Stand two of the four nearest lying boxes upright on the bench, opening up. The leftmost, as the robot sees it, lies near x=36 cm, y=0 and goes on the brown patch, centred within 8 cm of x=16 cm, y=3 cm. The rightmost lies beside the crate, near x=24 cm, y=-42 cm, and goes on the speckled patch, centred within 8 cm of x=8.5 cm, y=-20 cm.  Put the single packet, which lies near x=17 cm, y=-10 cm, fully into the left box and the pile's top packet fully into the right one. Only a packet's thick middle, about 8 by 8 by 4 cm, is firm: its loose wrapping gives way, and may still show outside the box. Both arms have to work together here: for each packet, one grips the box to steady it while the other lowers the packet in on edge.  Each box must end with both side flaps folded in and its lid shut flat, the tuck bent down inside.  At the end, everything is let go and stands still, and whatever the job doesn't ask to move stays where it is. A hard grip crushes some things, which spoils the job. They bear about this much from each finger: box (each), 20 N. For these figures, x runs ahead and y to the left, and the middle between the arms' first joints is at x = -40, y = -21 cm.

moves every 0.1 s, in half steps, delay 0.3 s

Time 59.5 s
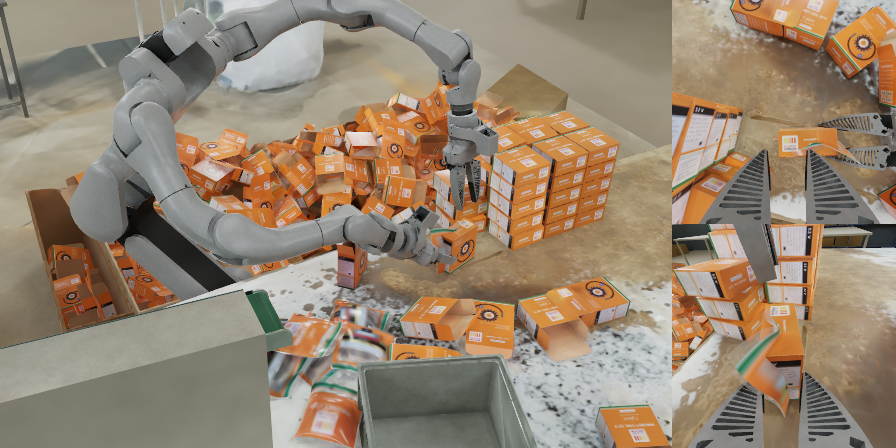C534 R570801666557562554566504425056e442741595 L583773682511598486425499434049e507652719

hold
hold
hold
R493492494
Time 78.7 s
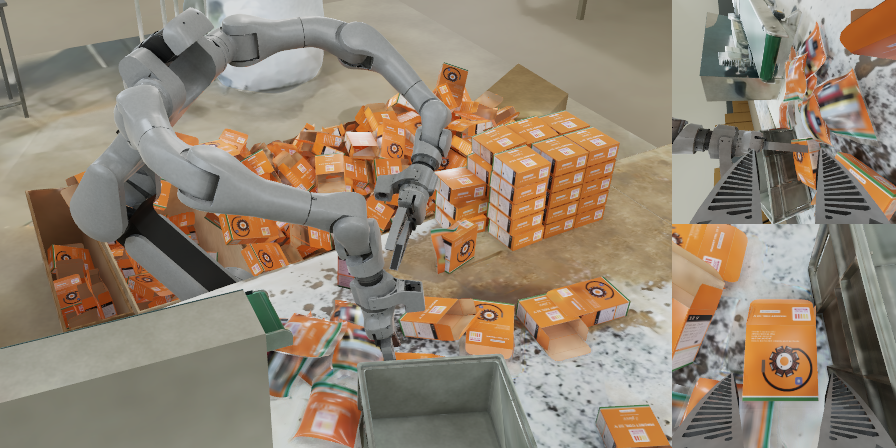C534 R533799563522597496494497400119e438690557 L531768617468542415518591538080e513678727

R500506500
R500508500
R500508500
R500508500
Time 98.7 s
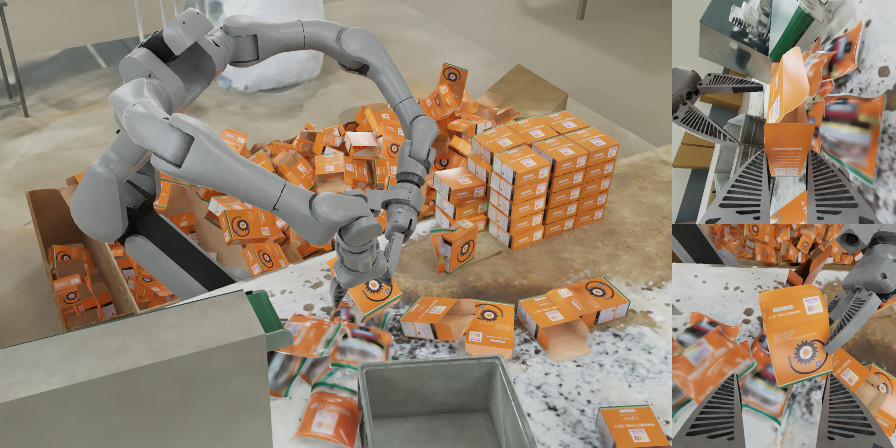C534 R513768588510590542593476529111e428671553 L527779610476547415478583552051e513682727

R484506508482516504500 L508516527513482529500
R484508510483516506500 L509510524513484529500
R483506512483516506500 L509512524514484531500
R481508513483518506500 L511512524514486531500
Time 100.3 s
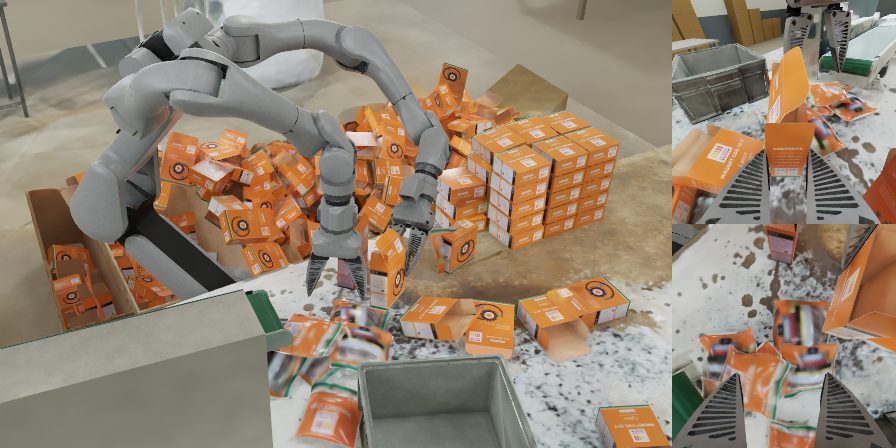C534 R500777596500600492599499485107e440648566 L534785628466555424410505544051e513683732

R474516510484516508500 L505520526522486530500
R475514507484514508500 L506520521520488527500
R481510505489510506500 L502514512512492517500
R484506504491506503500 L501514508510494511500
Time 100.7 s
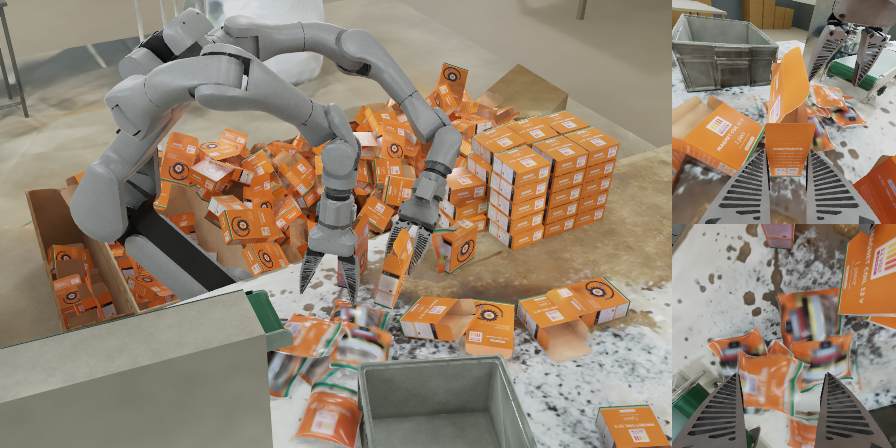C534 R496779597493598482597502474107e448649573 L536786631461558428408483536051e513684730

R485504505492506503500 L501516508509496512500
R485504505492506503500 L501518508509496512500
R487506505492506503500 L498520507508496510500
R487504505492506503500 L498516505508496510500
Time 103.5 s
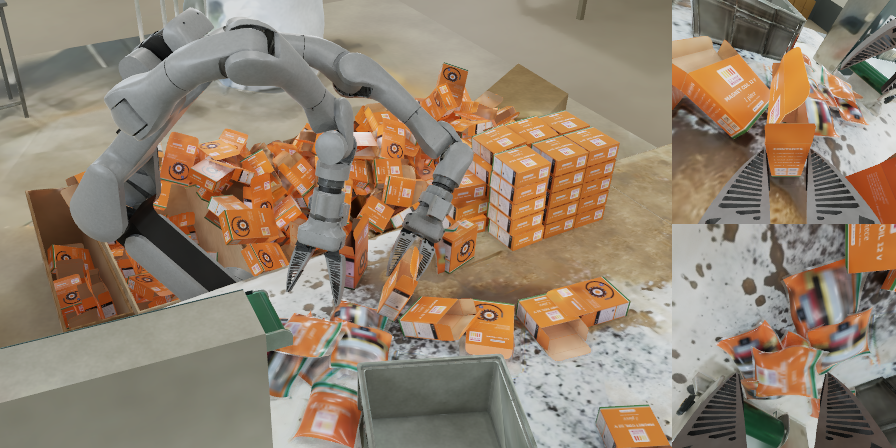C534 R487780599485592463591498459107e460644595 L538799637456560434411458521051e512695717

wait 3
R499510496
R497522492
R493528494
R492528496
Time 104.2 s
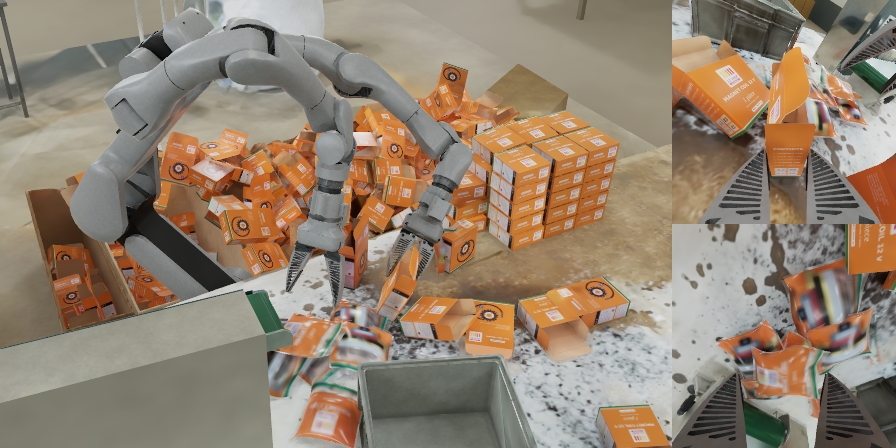C534 R487781599486592463591498459107e460644595 L538799636456560434412458521051e512695717

R493520498
R496518499
R497518497
R496520495
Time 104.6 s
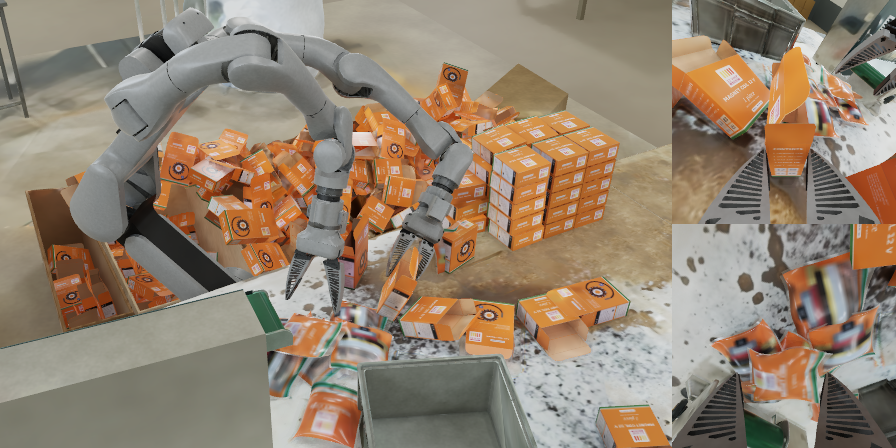C534 R487785597486592463591498460107e461647594 L538799636456560434412458521051e512695717

R497518497
R497518499
R497516499
R497514497
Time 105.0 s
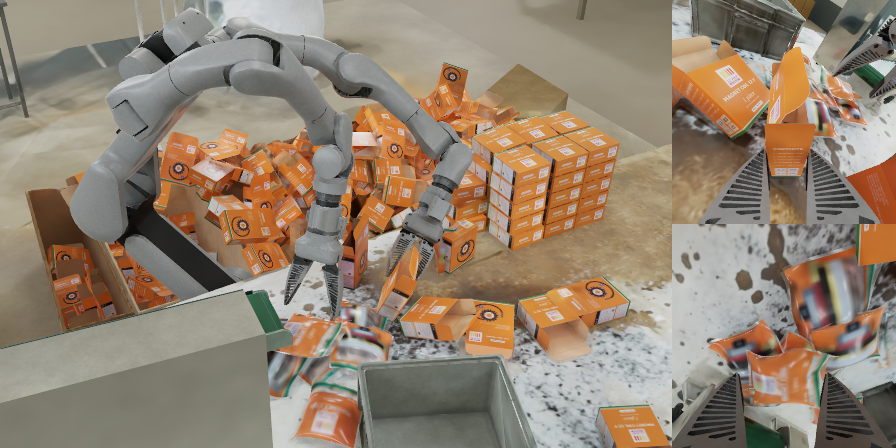C534 R486788596486592463591498460107e461649593 L538799636456560434412458521051e512695717

R497512497
R497512499
R497512499
R497510499
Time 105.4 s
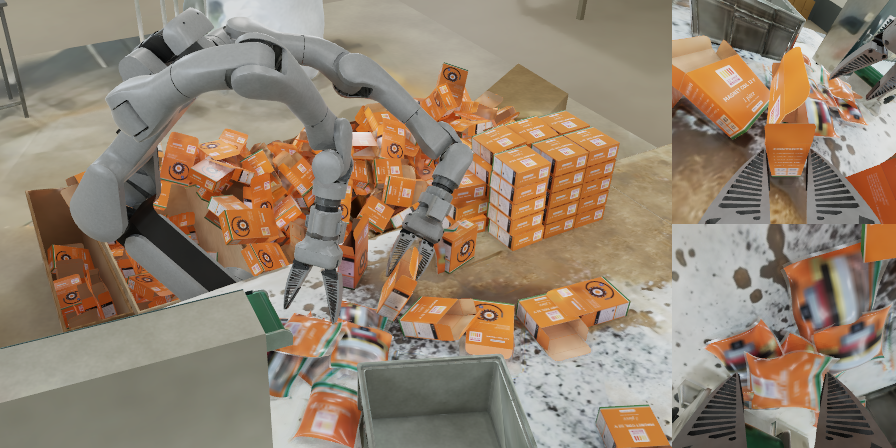C534 R486790595486592463591498460107e462650593 L538799636456560434412458521051e512695717

R497510499
R499510498
R500508500
R500506500
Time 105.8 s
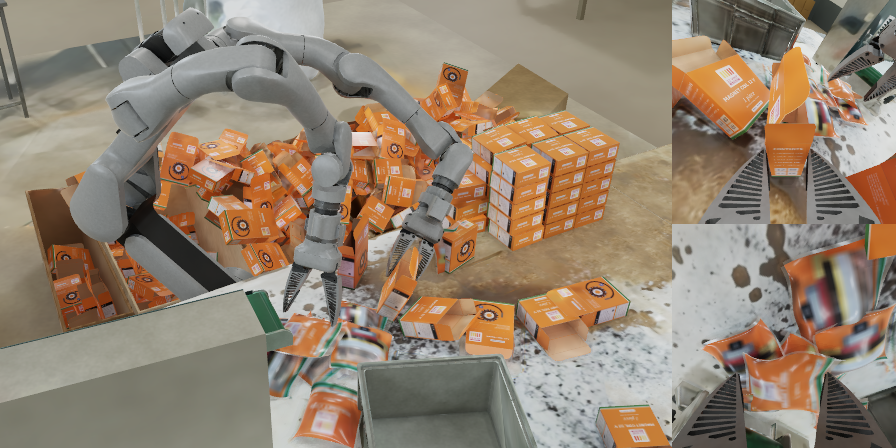C534 R485792595486592463591498460107e462651592 L538799636456560434412458521051e512695717

R500508500
R499508498
R499508498
R499508498
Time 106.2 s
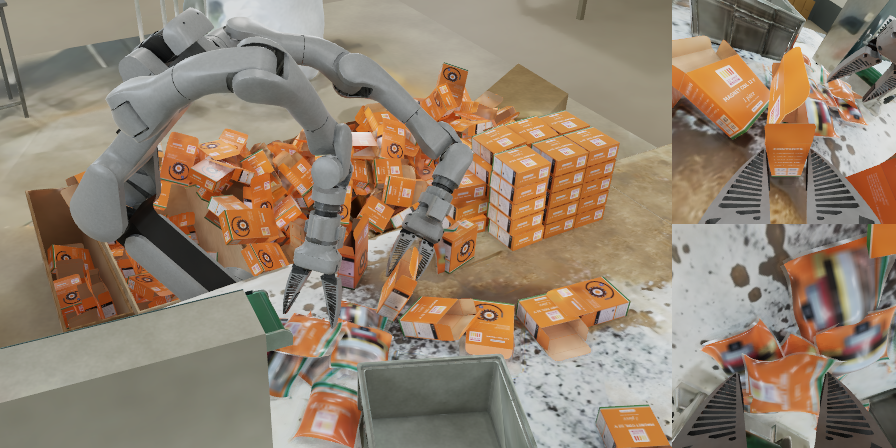C534 R485793595486592463591498460107e462652592 L538799636456560434412458521051e512695717

R499508498
R500506500
R500506500
R500508500
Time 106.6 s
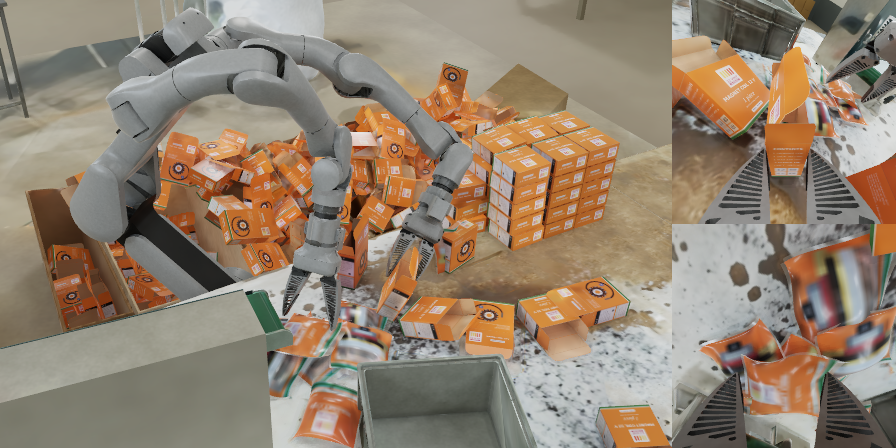C534 R485794594486592463591498459107e463653592 L538799636456560434412458521051e512695717

R499508498
R499506498
R500504500498502501477
R500504500498500501477
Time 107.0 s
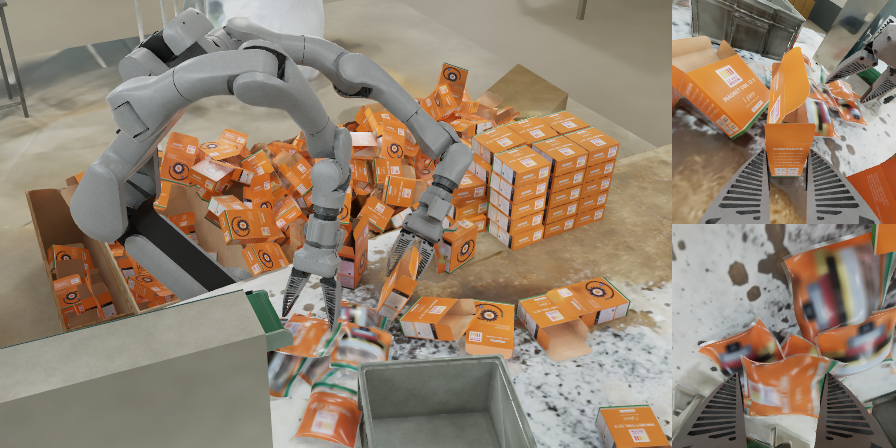C534 R485795594486592463591498459107e463653592 L538799636456560434412458521051e512695717

R500502500500500500492
R500502500
hold
hold
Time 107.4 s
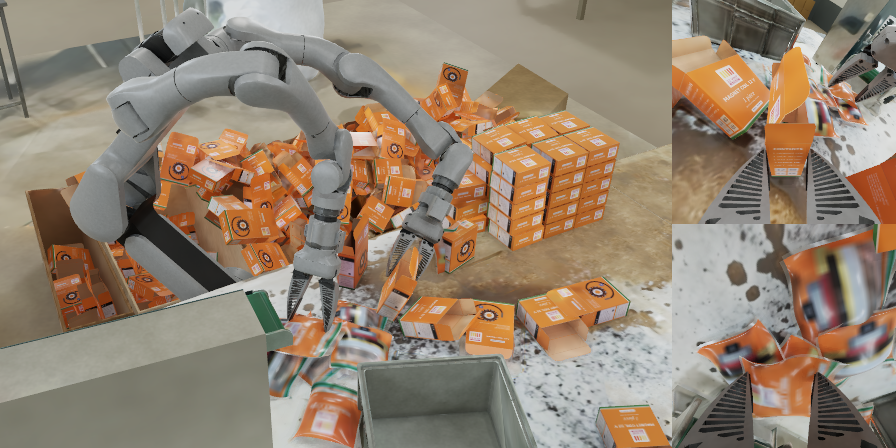C534 R485795594485592463591498459082e463654592 L538799636456560434412458521051e512695717

hold
R500500500500500500477
R502500499500500500477
R499500503500500500484
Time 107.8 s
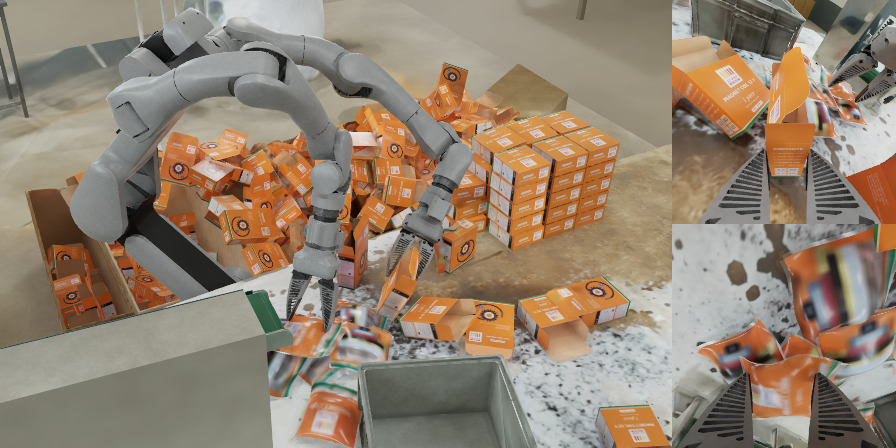C534 R485796594485592463591498459083e463654592 L538799636456560434412458521051e512695717

R498500501500500500484
R498500501500500500484
hold
hold
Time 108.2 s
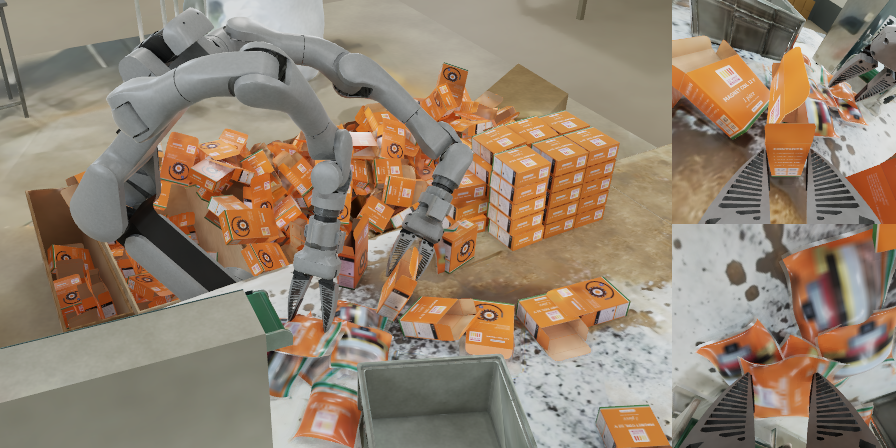C534 R485796594486592462591498459077e463654592 L538799636456560434412458521051e512695717

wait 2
R508492504
R517484506
R520486503
R526482497
R528478500
R532476501
R525482497
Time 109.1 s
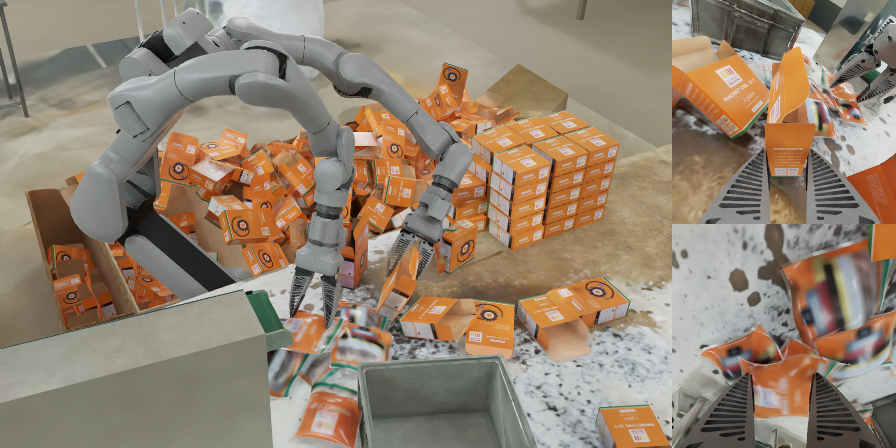C534 R486795596484592464591499458077e463654593 L538799636456560434412458521051e512695717

R518476496
R515468495
R517464494
R514464493499500498490
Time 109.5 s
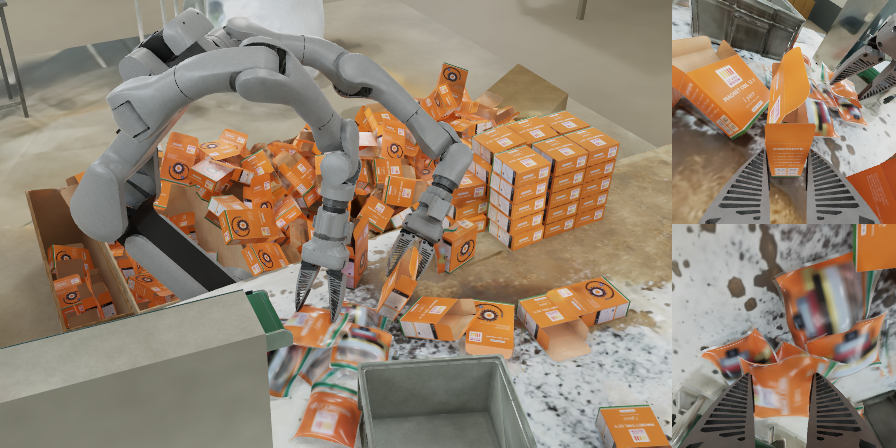C534 R489791597484592464591499458077e464652594 L538799636456560434412458521051e512695717

R512474493
R516478498502506495490
R521476505506512493490
R522472507510516492490
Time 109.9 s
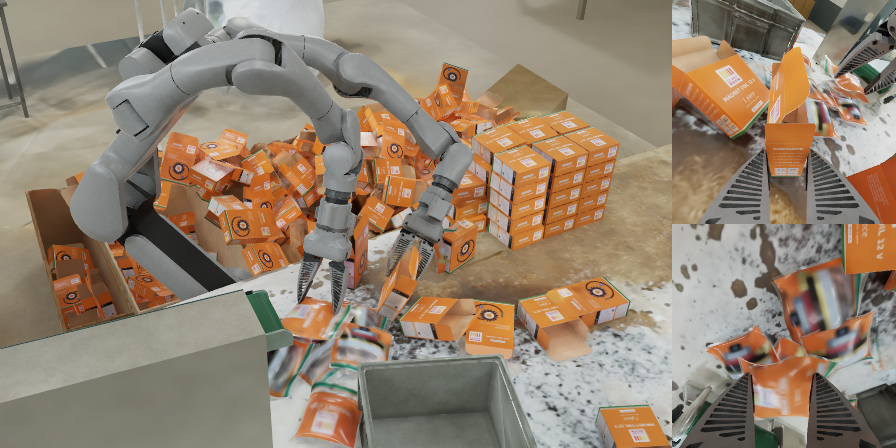C534 R490786598484592464591499458077e462649595 L538799636456560434412458521051e512695717

R521474505508514493490
R525478510510516492490
R526480514512520491490
R528480513513520489490
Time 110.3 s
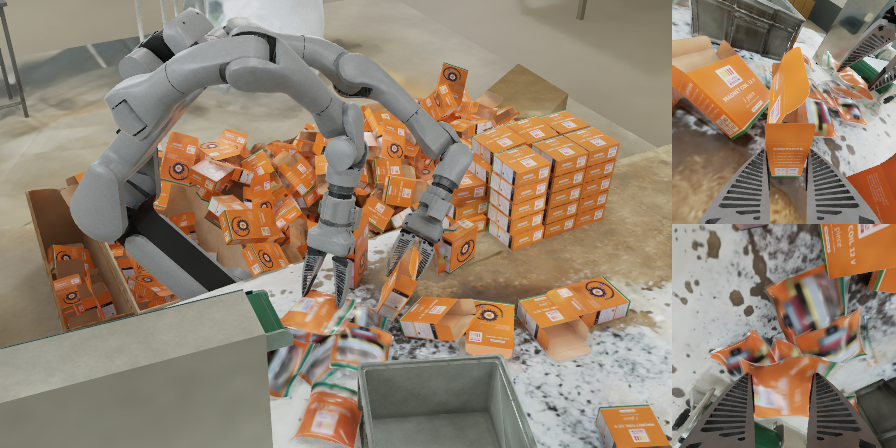C534 R493782599485594469587498451077e460646592 L538799636456560434412458521051e512695717

R530482512512520487490
R533482514512522487490
R530482512512520487490
R532482512512520485490e476502464
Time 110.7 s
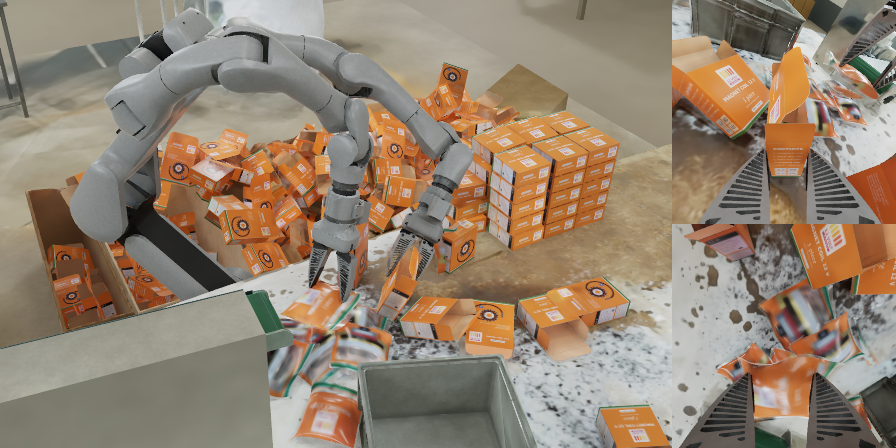C534 R496779601486597478581498441077e457645588 L538799636456560434412458521051e512695717

R529484515512522485490e476504462
R521486510511520490490
R521488510510520488490
R530486512512522485490
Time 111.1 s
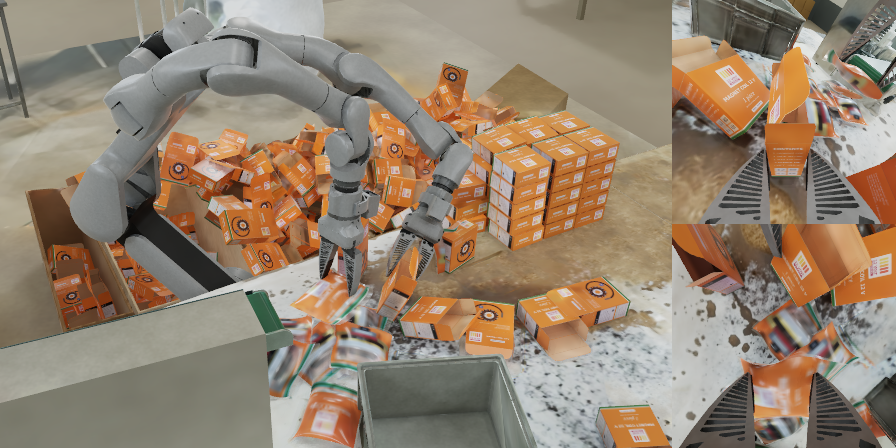C534 R502776605493599490570497428077e452645581 L538799636456560434412458521051e512695717

R527486509508520486490
R527486509508520486490
R526486512509522484490
R526486507507520485490
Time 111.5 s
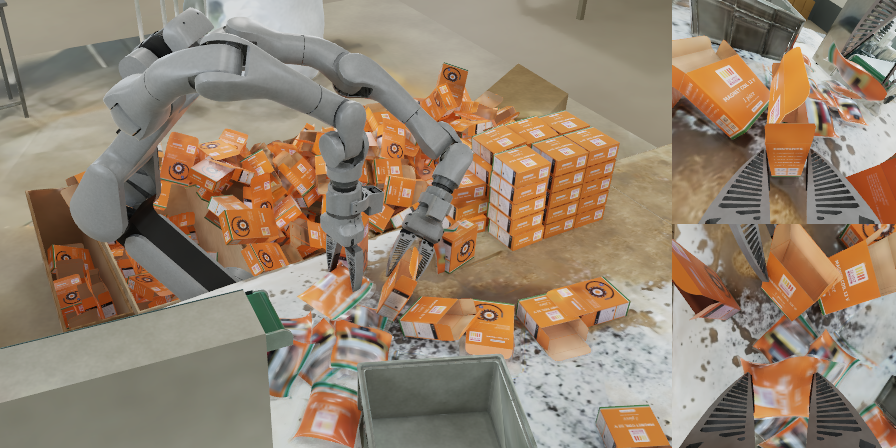C534 R505774608499600497559498419077e448645576 L538799636456560434412458521051e512695717

R527486509507520485490e473504472
R528486513508522482490e470508470
R524488514509518484490
R526486512507520485490
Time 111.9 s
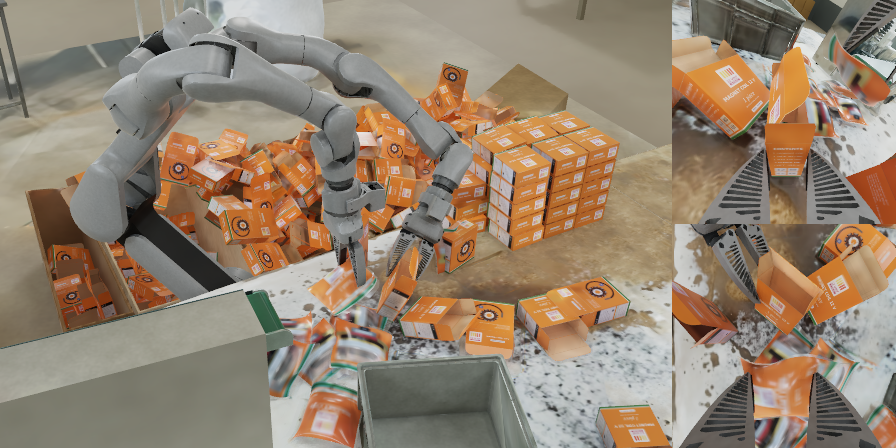C534 R510772610510599503545498411077e443644571 L538799636456560434412458521051e512695717

R528486511506522483490
R526486512505520483490
R526486512505520483490
R528484511505522483490
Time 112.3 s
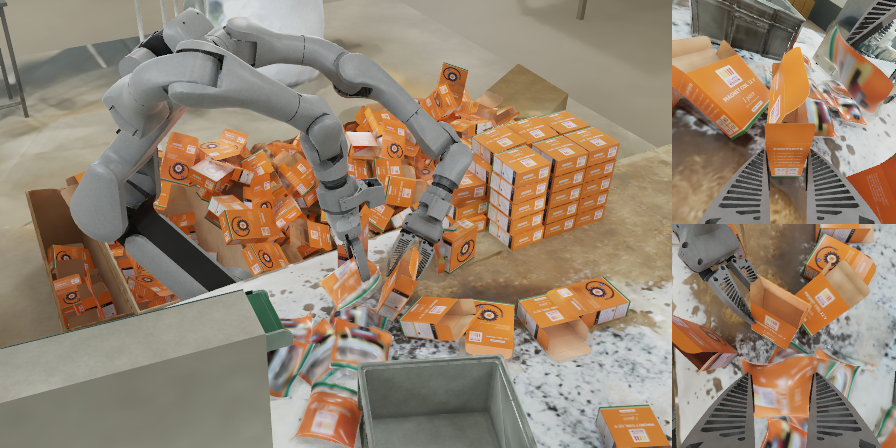C534 R513770613519598506533499406077e438645567 L538799636456560434412458521051e512695717

R525486510505520483490
R528486511503520484490e489518483
R526486514502522482490e495522485
R523490515505520483490
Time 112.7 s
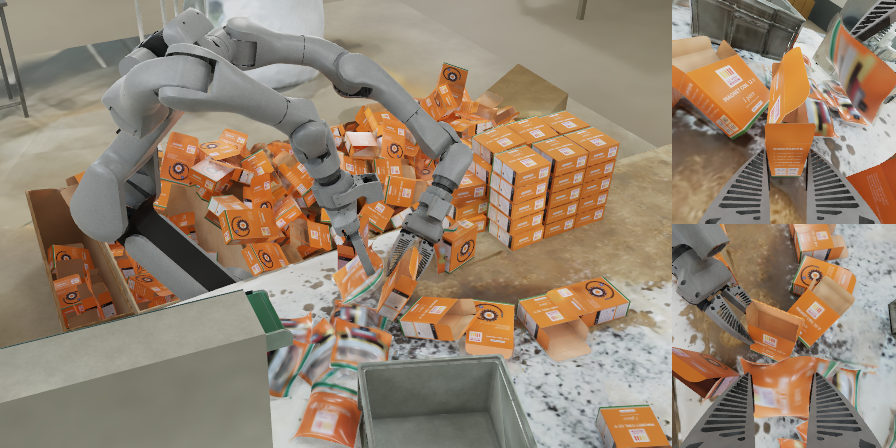C534 R518768616532594505517499401077e434646564 L538799636456560434412458521051e512695717

R521490516503518484490
R527486516502520482490
R523488517503520484490
R512494510501512491490
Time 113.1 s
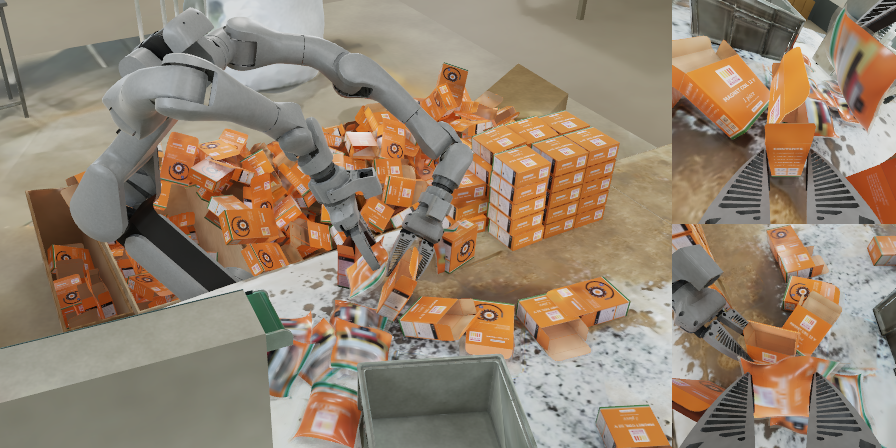C534 R522765618544590501503500400077e433649562 L538799636456560434412458521051e512695717

R512494510499510492490
R519490510498512490490
R517490513500512489490
R514494510501512491490e527484526
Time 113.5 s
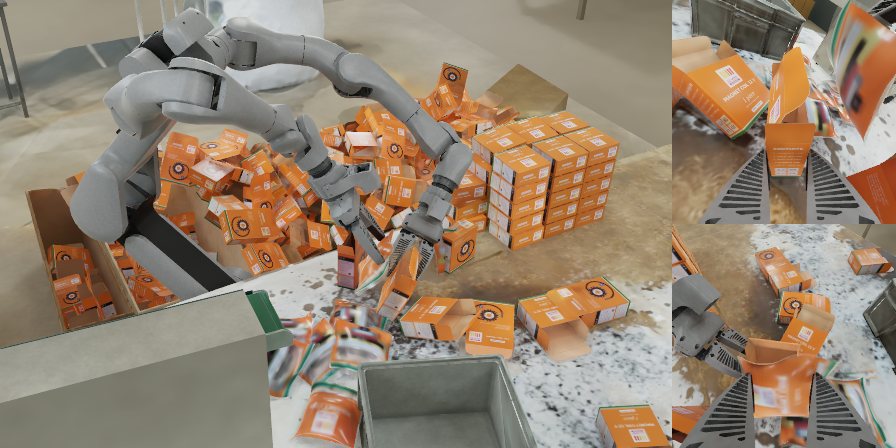C534 R526764621551586497492501400077e436651562 L538799636456560434412458521051e512695717

R514494510499510492490e527476533
R521482510497508491490
R525476510496510489490
R524478513497510491490
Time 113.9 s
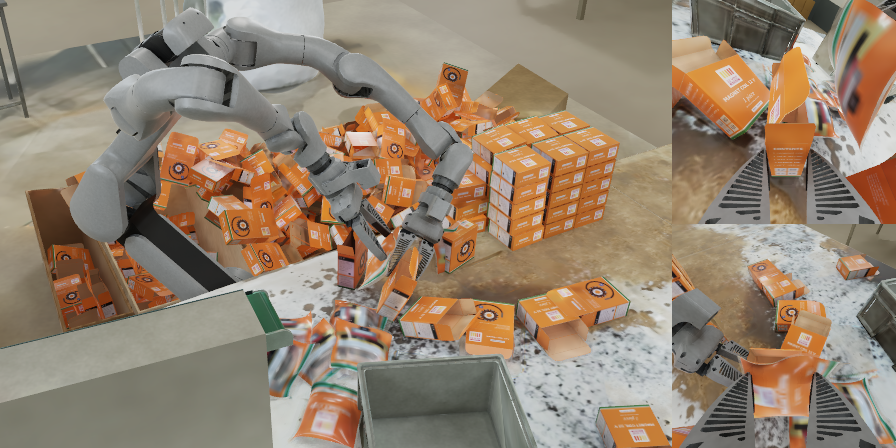C534 R528762623556583491482501402077e441650566 L538799636456560434412458521051e512695717

R519484512497510492490e532478546
R518490508497506492490e521472541
R518488504497498491490
R511492502495496493490
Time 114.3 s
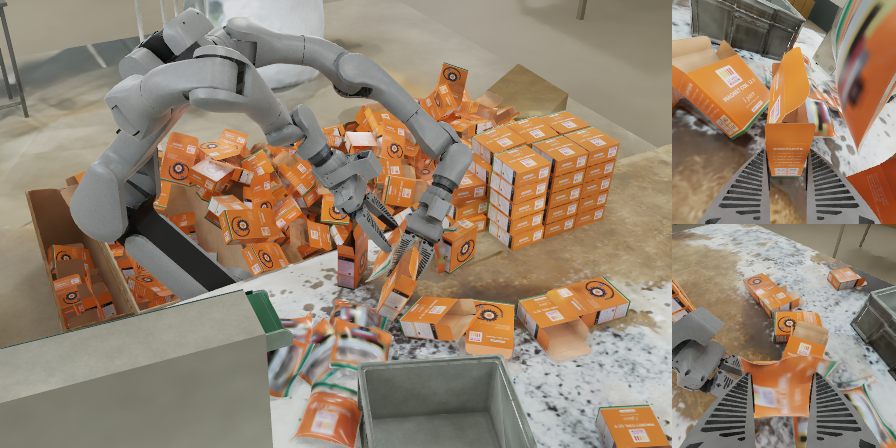C534 R532759625559579486477500403077e446649571 L538799636456560434412458521051e512695717

R510492505495494493490
R512492504497494492490e503480520
R511492500e502480516
R509490501
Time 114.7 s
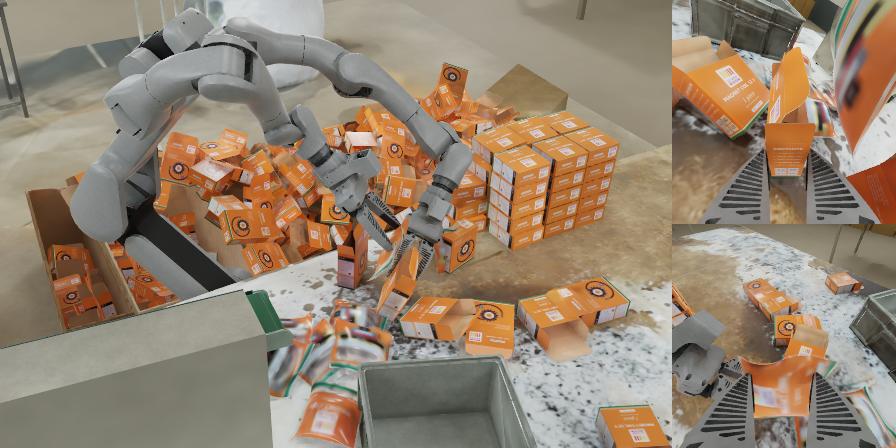C534 R533759626562577483475499403077e450646577 L538799636456560434412458521051e512695717

R506492498
R505494496
R505494496
R504496499
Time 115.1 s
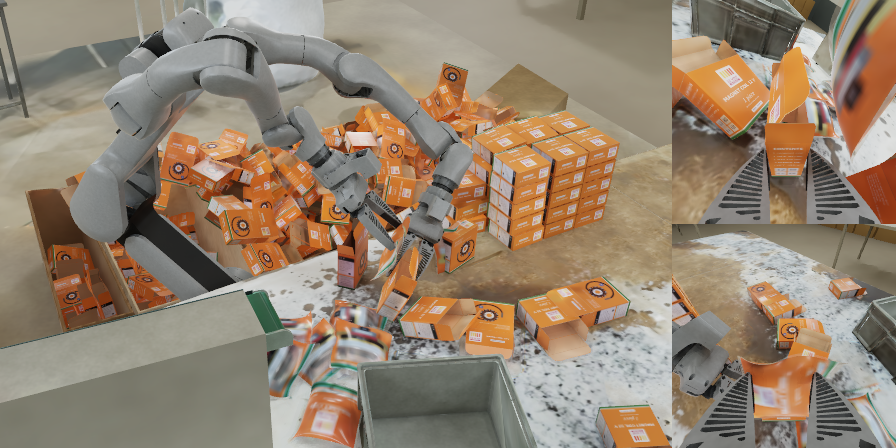C534 R534758627564575484478499403077e450644579 L538799636456560434412458521051e512695717

R504498501
hold
hold
R512504498499500496505
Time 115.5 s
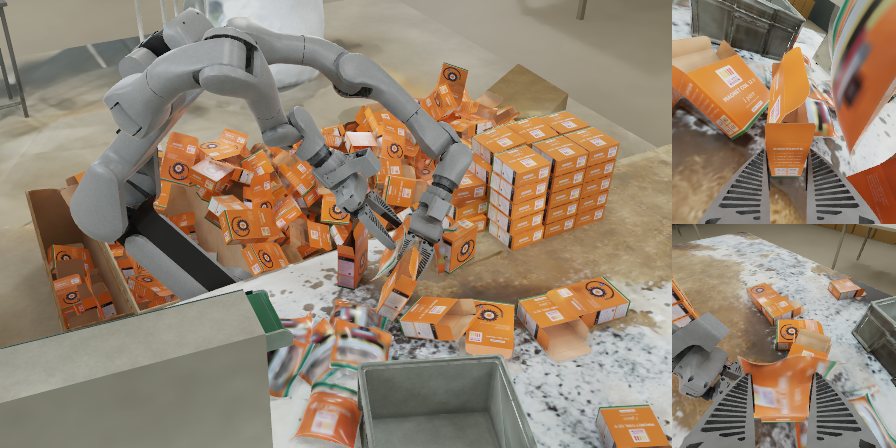C534 R534758626564575484477499403077e450643579 L538799636456560434412458521051e512695717

R521510494497500492500
R524516496499500492500
R524518496499500492500
R515514499e516502522
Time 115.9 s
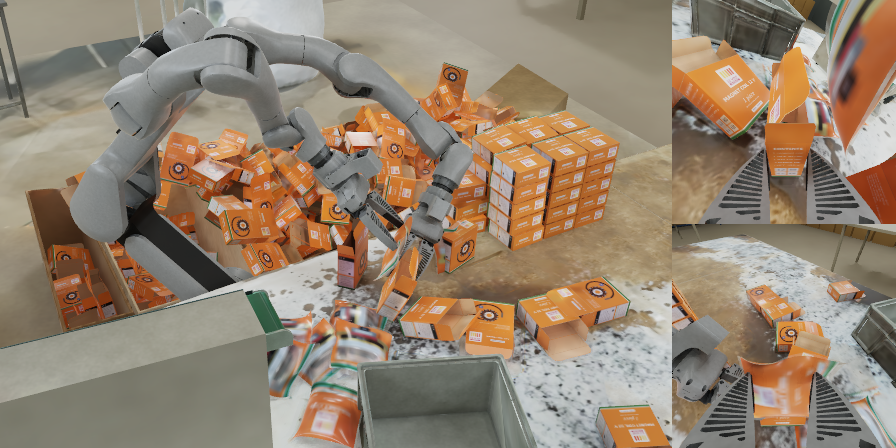C534 R536758626566574483477499403077e451644580 L538799636456560434412458521051e512695717

R513516502498498490500e526506537
R518518498495498481500
R516522503494498479500
R501526496497498486500
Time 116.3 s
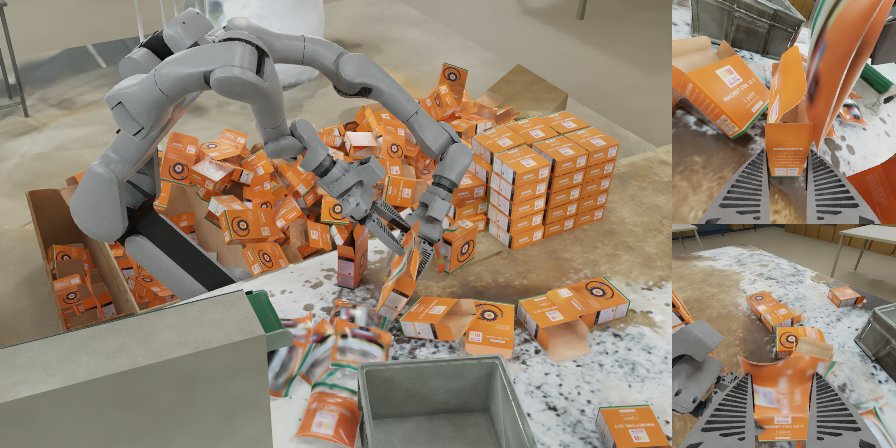C534 R540761624570569483477499403077e455647583 L538799636456560434412458521051e512695717

R495520487498498490500
R494512489500500494500e515510524
R497508503e510502522
R498506507
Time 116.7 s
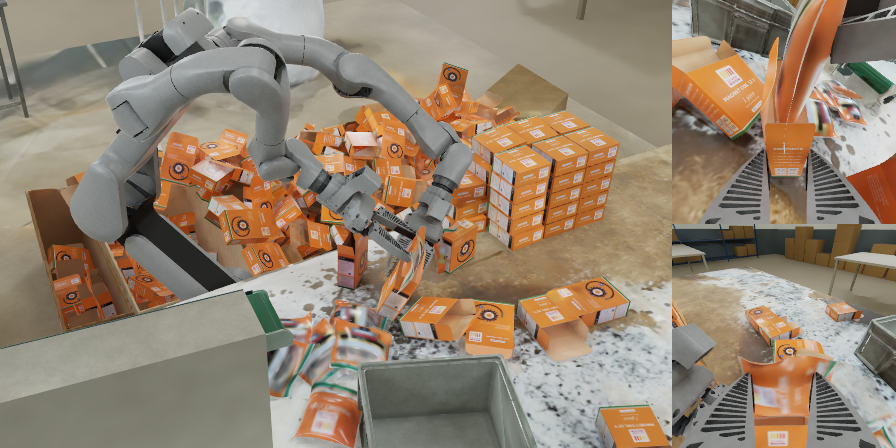C534 R543763622578559481477499403077e461651590 L538799636456560434412458521051e512695717

R501504515
R504502524
R504504524
R503506525
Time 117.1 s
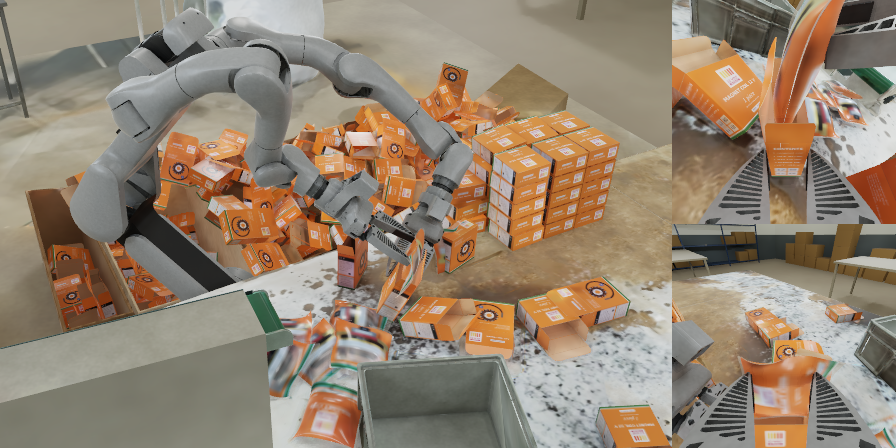C534 R542765622580558481477500403077e463652593 L538799636456560434412458521051e512695717

R501506527
R501506519
R497508497e502496510
R496508482e499492503
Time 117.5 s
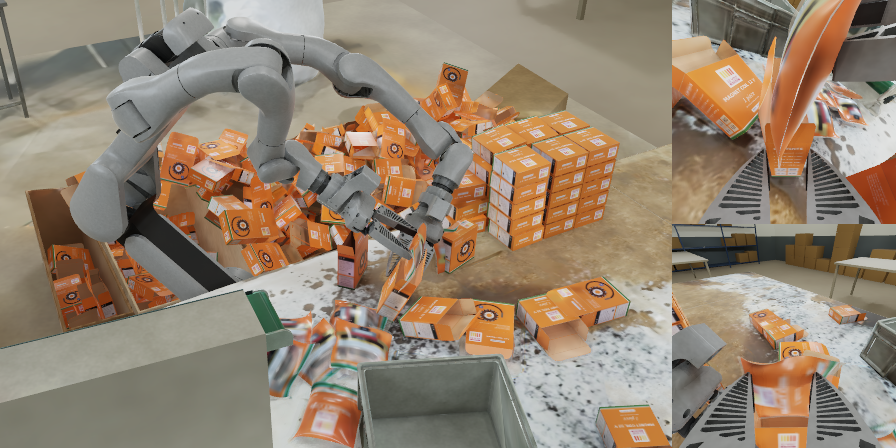C534 R544764627580557481477500403077e465653596 L538799636456560434412458521051e512695717

R496502478
R498500482
R496506489
R494510496
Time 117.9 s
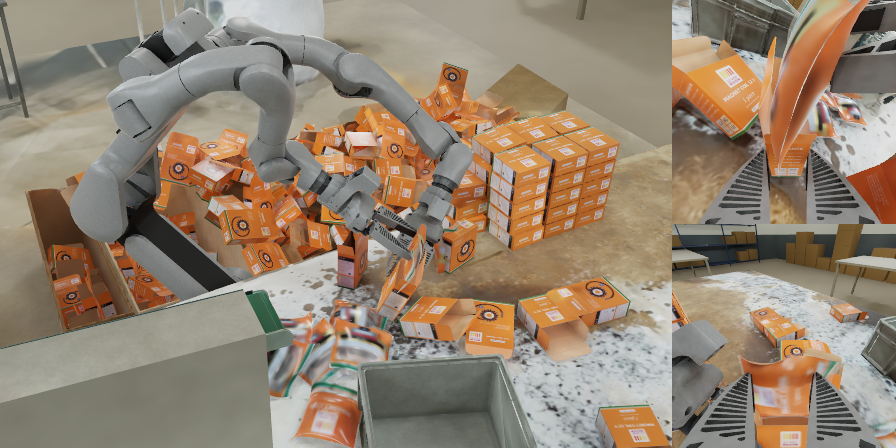C534 R544765627579558481477500403077e465653598 L538799636456560434412458521051e512695717

R494512500
R491512505
R488510507
R489510506
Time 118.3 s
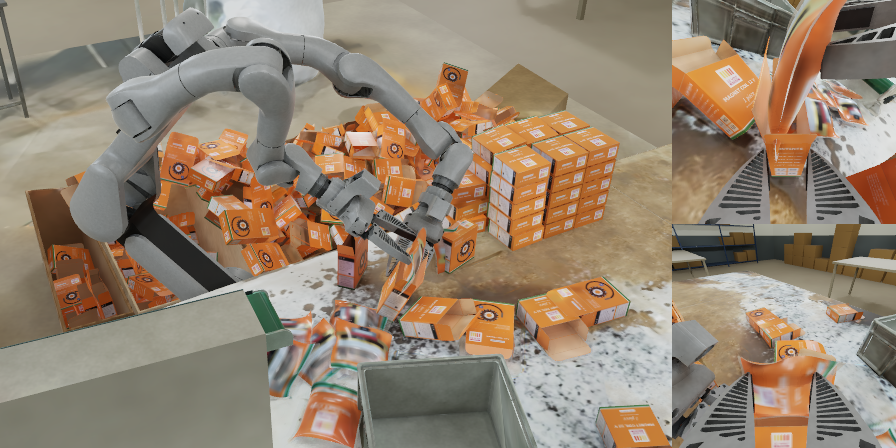C534 R543766624580557480476499403077e465653597 L538799636456560434412458521051e512695717

R495510504501498508500
R497510503503498514500
R504506499503500514500
R503506497502502510500
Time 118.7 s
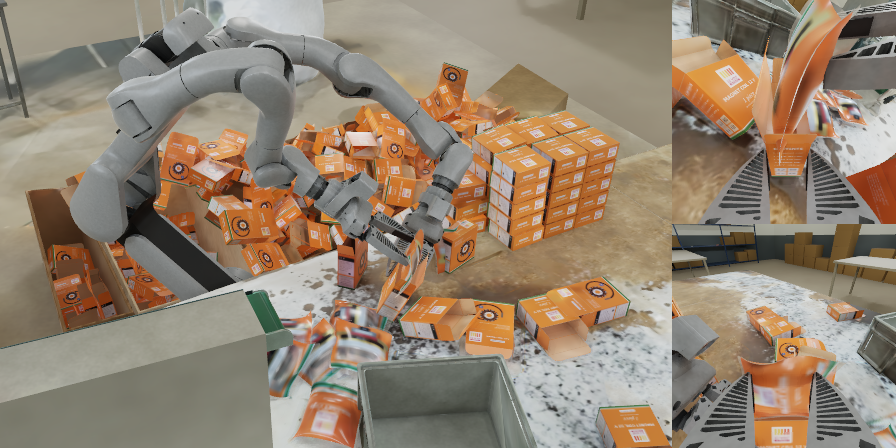C534 R542767624580557481477500403077e465654598 L538799636456560434412458521051e512695717

R501508497501502508500
R502508499503500508500
R502506499503500508500e489500474
R504504499501500508500
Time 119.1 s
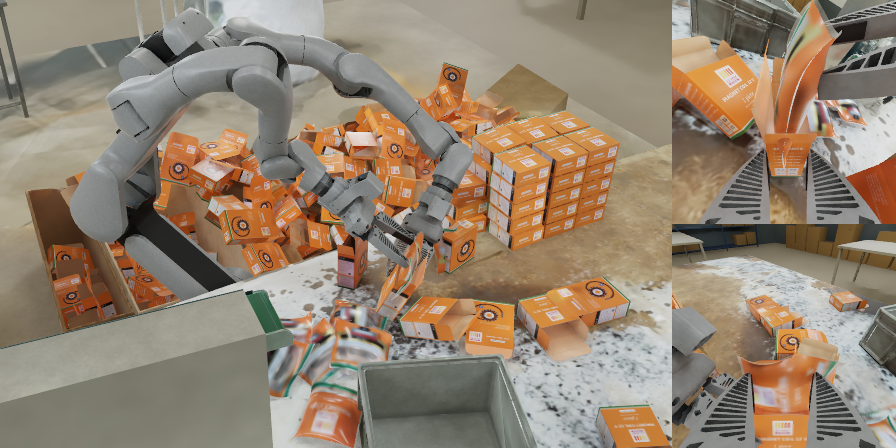C534 R542769625574565482477499403077e462651592 L537799636456560434412458521051e512695717

hold
R502502499
R500504500501500504500
R500506500502500506500
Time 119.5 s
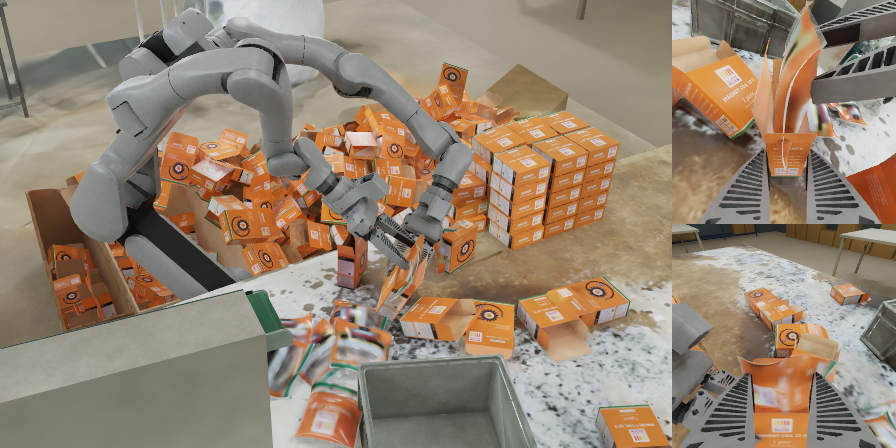C534 R543770624571569483478499403077e460651588 L537799636456560434412458521051e512695717

R503504501502500506500
R503504501502500506500e493510481
R502504499502500506500e495512481
R500508500
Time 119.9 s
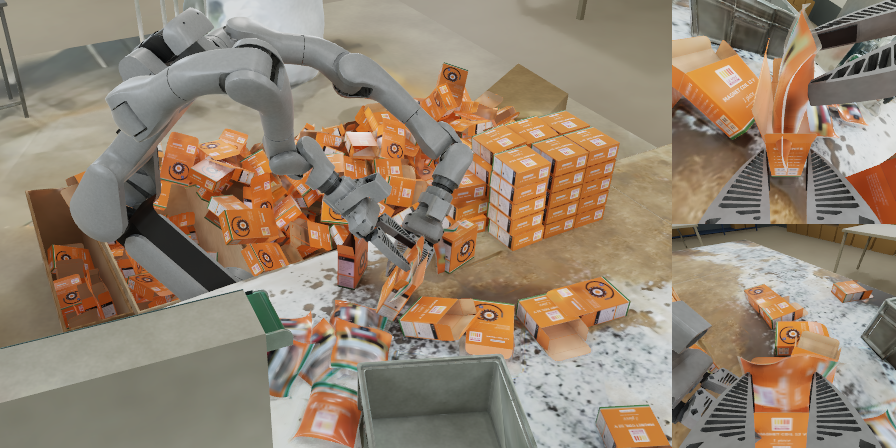C534 R543771624569570484478499402077e460651587 L537799636456560434412458521051e512695717

R499508504500500506500
R500508506500500506500
R500506500
R498504501e498510488
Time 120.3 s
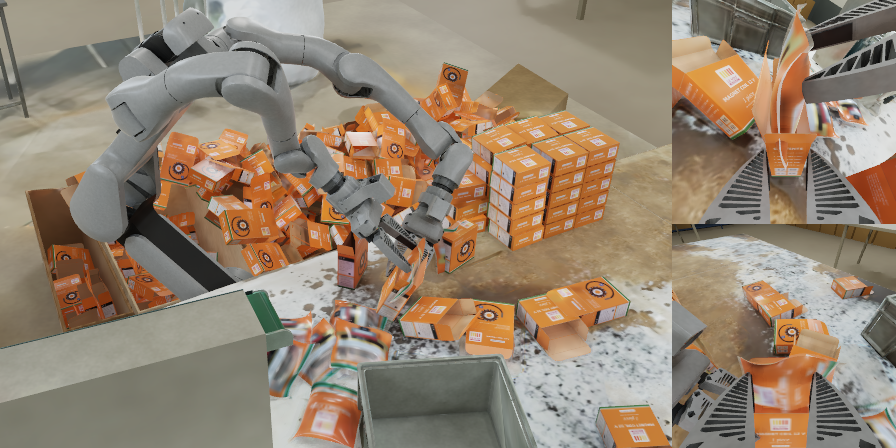C534 R543772624567573484478499403077e458651584 L538799636456560434412458521051e512695717

R497504503e498510488
R499504503
hold
hold
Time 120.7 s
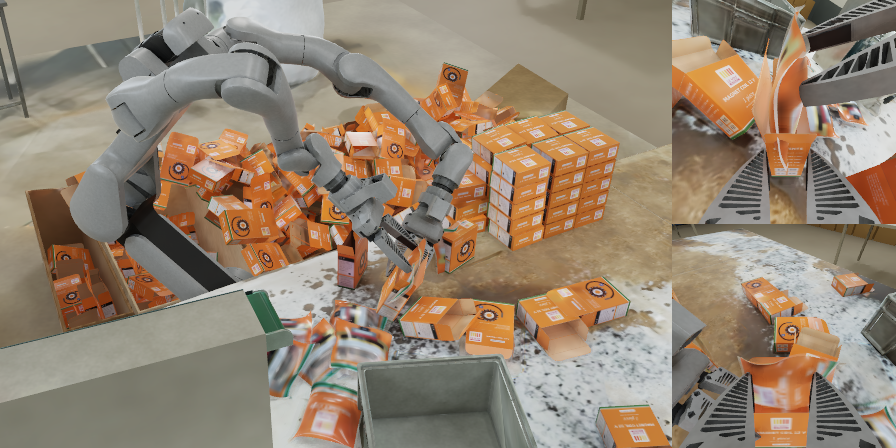C534 R543772624565574484477499403077e458652584 L538799636456560434412458521051e512695717

hold
hold
hold
hold
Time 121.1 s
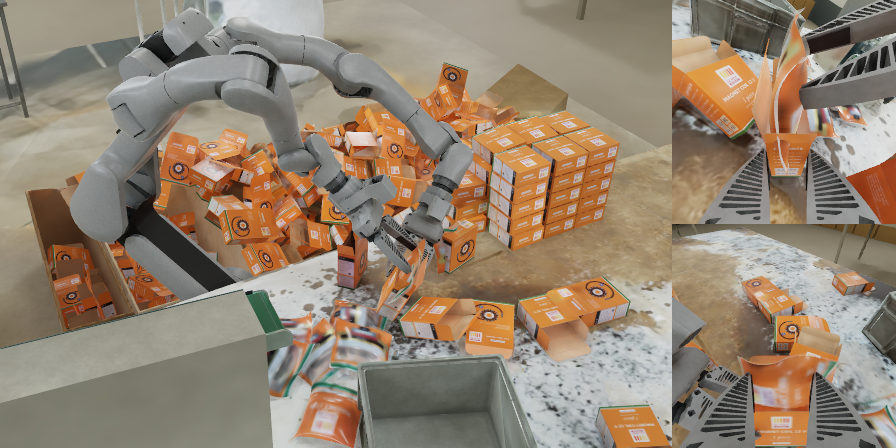C534 R543773624565574484477499403077e458653583 L538799636456560434412458521051e512695717

R496510501
R492518503
R492520501
R491520499
R491520499
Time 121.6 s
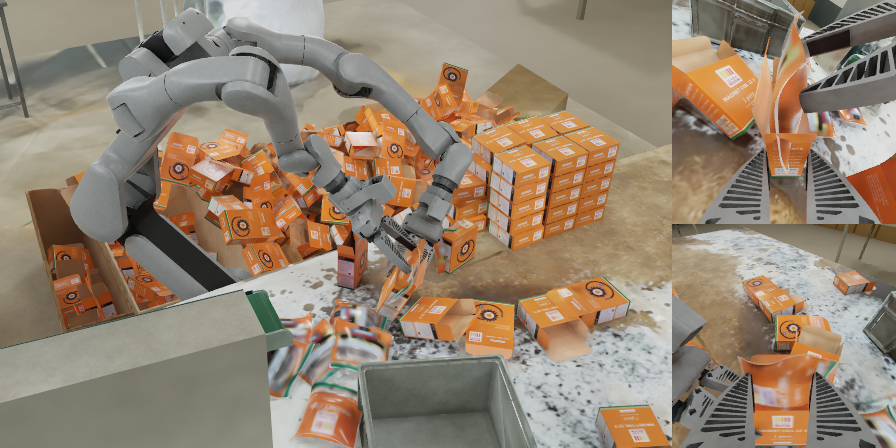C534 R543773625565574484478499403077e458653583 L538799636456560434412458521051e512695717

R491518499
R493514498
R493514498
R493514498
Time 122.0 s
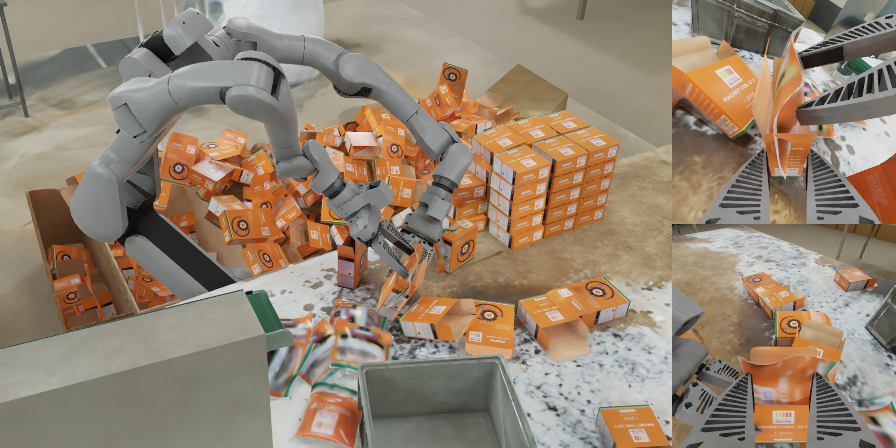C534 R542777625565574484478499403077e460656584 L538799636456560434412458521051e512695717

R493514498
R493512498
R495510498
R495508498
